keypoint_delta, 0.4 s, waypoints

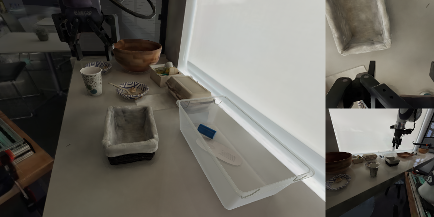R -167 144 417, 6 100 -1, -100 6 4, 73. Camera 396, 4 57 82, 100 -8 0

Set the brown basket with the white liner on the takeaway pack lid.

R511579433503495526515502488
